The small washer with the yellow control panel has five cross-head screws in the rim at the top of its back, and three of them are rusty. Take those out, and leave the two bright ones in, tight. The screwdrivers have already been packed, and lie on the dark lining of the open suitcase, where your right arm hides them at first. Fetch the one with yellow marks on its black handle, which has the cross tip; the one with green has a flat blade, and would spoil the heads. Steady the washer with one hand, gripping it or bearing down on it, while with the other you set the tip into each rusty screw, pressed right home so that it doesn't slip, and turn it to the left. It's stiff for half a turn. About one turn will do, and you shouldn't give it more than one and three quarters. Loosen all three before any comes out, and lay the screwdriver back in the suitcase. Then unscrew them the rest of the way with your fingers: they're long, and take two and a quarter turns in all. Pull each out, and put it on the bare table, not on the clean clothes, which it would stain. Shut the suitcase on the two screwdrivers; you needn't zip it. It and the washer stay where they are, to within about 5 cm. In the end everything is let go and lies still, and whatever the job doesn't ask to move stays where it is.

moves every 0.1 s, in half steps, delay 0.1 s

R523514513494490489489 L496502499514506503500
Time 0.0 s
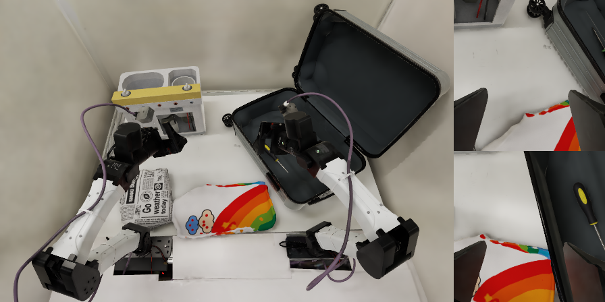C558 R527674369464562569593529522087 L453678372541538583585451481086

R544528524489482479489 L494504498527510508500
R563538536484474470483 L492500499541516512494
R573538539484468466490 L492480503552520514494
R567538533484460464483 L494462510561522513493
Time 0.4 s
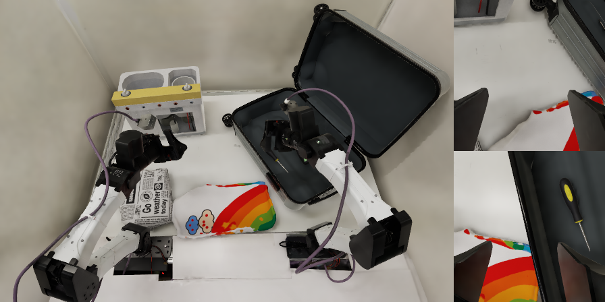C558 R535680375468572561594521525067 L451684370543535584586456474081

R563540527484456464489 L496460511565524515500
R553554519484458466487 L498462510565526515495
R546568514484460466494 L497460507565526515500
R530550505490470477500 L502456507553520512500
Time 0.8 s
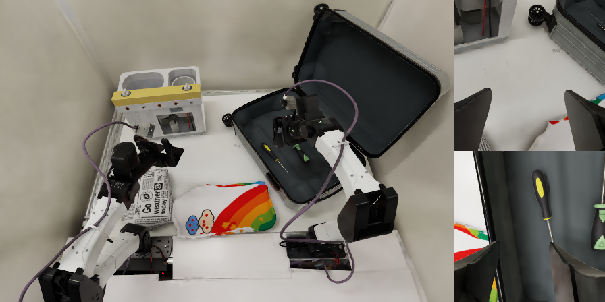C558 R543689380471582549592509539051 L449686371549519585585469458075

R519556501493474480500 L504454506551520512500
R514556501496478483500 L506454502549520511500
R512568503494480483500 L501462503549518513500
R510562502494486487500 L500466500539514509500
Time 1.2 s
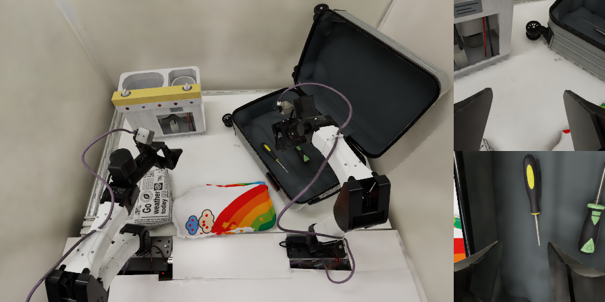C558 R545697380473587542587504549051 L448685372554507584583480448075

R509556504496488488500 L504462500541512522500
R507544505500490489500 L504462500542510534500
R506542507502490490500 L504468500542508540500
R507544505499492491500 L503474499538506539500
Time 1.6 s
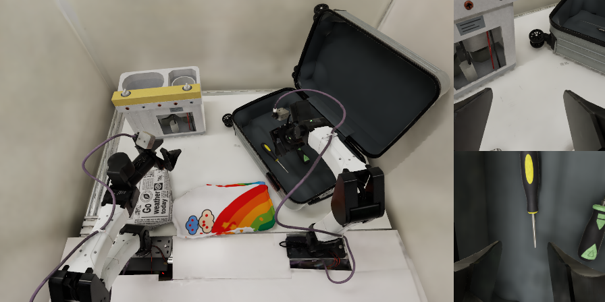C558 R546705380474589538585502552051 L447683373557502582582496443075

R506540502499494491500 L502480501534504535500
R503534503501494492500 L499482502529502531500
R503528503501494492500 L499484504526500527500
R503528503500494494500 L499484504525500525500
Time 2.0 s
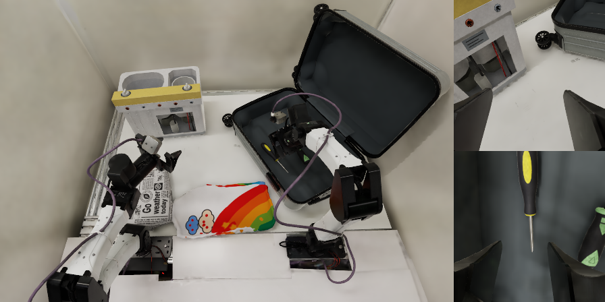C558 R546709380476590536584501554051 L447682373559501581580514441075

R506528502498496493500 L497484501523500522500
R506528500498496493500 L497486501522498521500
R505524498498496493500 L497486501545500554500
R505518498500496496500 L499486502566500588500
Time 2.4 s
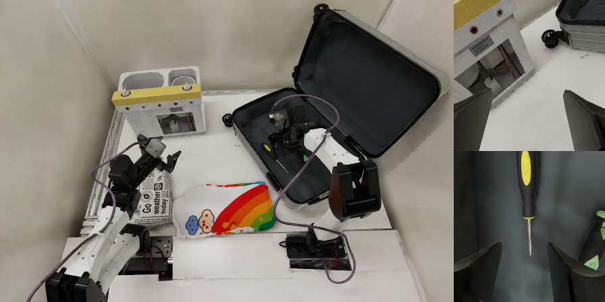C558 R546712380477591535583500555051 L447681374560502580577528442075

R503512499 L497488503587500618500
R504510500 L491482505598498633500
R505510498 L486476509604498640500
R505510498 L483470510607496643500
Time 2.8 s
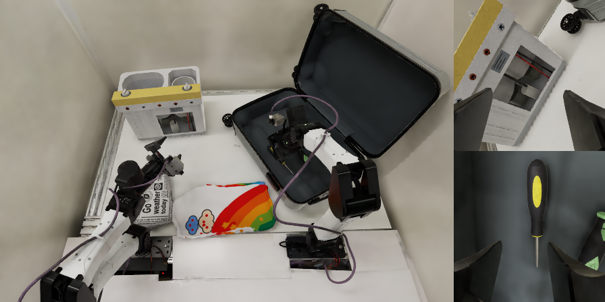C558 R546712380477590536583499556051 L446683374561507579542581460075

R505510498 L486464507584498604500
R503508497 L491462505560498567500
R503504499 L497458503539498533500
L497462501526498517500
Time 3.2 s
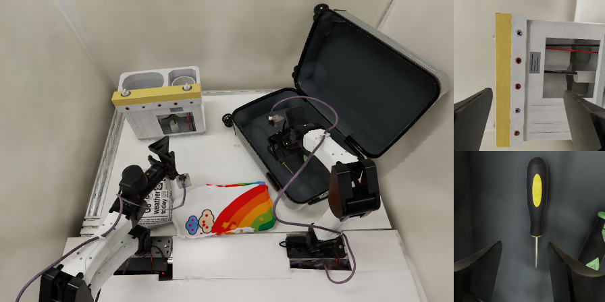C558 R546713380477591535582499557051 L444679376559509580503599487075

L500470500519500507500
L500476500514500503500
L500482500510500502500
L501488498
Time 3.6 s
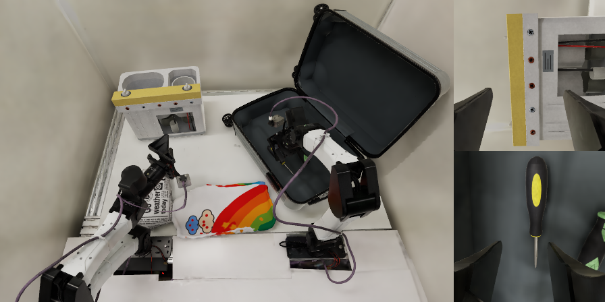C558 R546713380477591535582499557051 L444676376558506581499600494075

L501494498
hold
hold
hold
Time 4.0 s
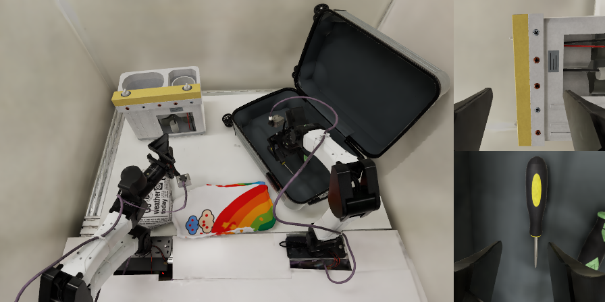C558 R546713380477591535582499557051 L444675376558505581499600495075

hold
R509502495
R516502491500498500500
R521504489
R525498491
R524492492504498501500
R520488493506496502500
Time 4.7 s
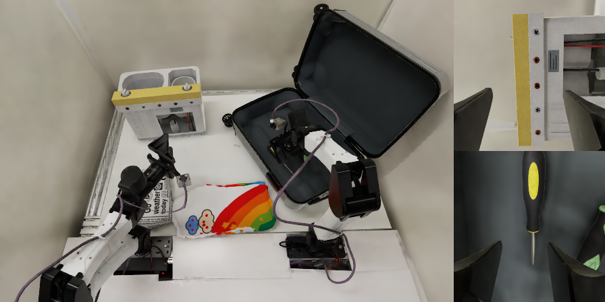C558 R550716378479592533582498557051 L444675376558505581499600495075

R516484493506496502500
R513482494507494505500
R507482498507496505500
R503484497505496504500
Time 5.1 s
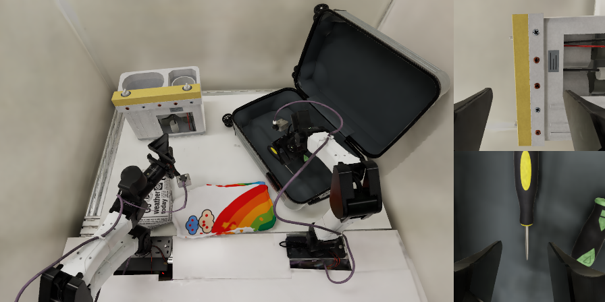C558 R552716377479592533581497558051 L444675376558505581499600495075

R498484499505498504500
R496484499504498506500
R496484499504498506500
R496484499504498506500
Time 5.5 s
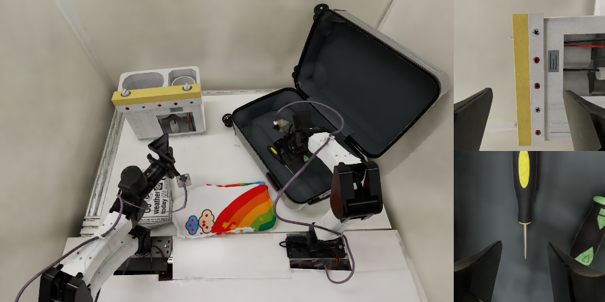C558 R552716377479592533581497558051 L444675376558505581499600495075

R498484499505498504500
R498490499
hold
hold
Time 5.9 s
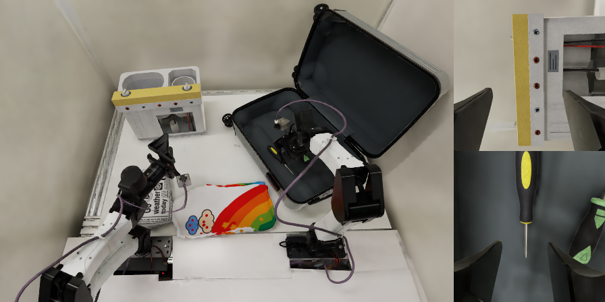C558 R552714377477591535581497559051 L444675376558505581499600495075

R501504498
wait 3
R494522509
R489540517
R487550523498502499500
R484554524498502499495
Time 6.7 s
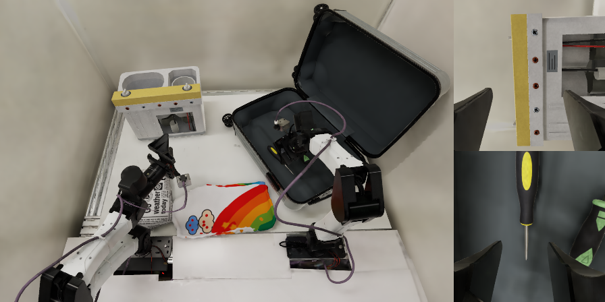C558 R552717378477591535581498559051 L444675376558505581499600494075

R484546524500504500495
R483536521
R486526520
R489524517500504500495
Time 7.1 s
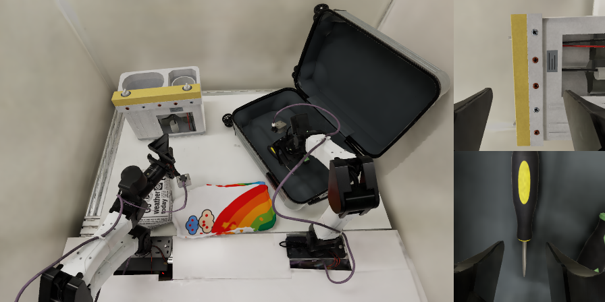C558 R550723380476591535580498559047 L444675376558505581499600494075

R490526513498504499495
R489528513
R489528513
R489526511
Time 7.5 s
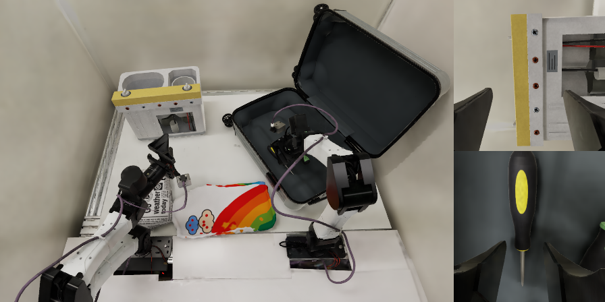C558 R550725382476591535580498560042 L444675376558505581499600494075

R492518510
R493514506
R494512504
R493512502
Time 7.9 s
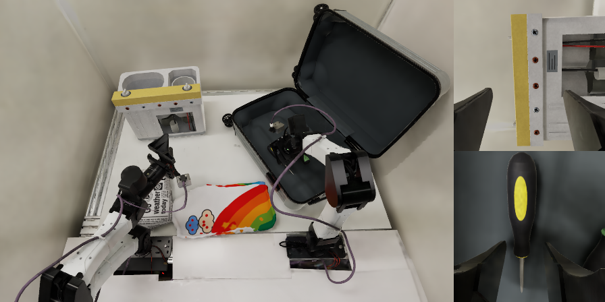C558 R549726382476590535580498560042 L444675376558505581499600494075

R493512502
R493512502
R496512500
R499508502
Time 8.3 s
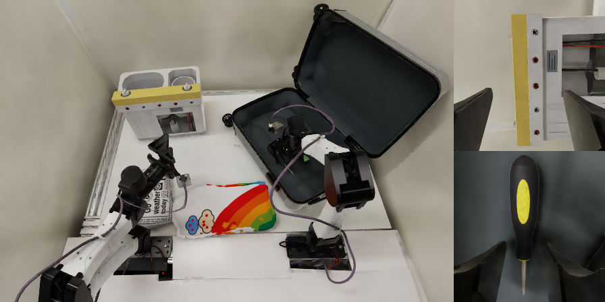C558 R548727382476591534581499559042 L444675376558505581499600494075

R503502503
hold
hold
hold
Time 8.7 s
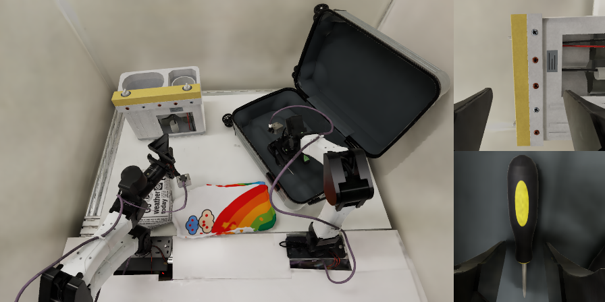C558 R549728383477591534582498558042 L444675376558505581499600494075

hold
R499498502502500501460
R499498502502500501460
R500498500500500500473
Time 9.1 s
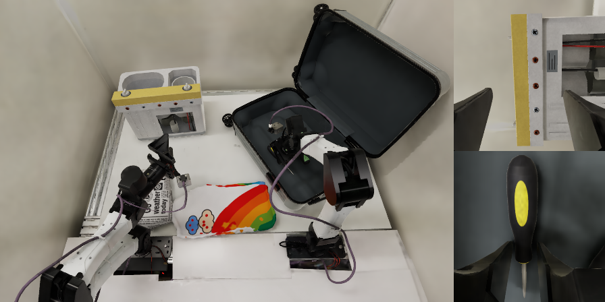C558 R549728383477591535582498558019 L444675376558505581499600494075

R500500500500500500482
R500500500500500500482
R500500500500500500482
R500472500500498500490
R500446500503496499490
R500418500503492499490
R499390504506488500490
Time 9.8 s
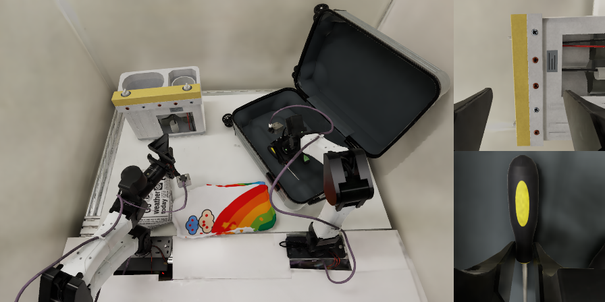C558 R549726382478592533582499558019 L444675376558505581499600494075

R499372504508484501490
R499396497508484501490
R495404490504480501490
R495408481501478503490
